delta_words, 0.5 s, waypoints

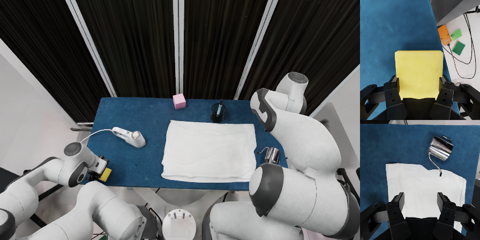R 417 875 511, 0 100 0, -1 0 -100, 55. L -443 1109 341, 1 100 1, -35 1 -94, 55. Camera 1147, -1 85 52, 100 1 0

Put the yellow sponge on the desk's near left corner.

R down 1 away 1 tipaway 0 close 1 L left 11 down 17 away 6 ccw 1 tipleft 1 close 40
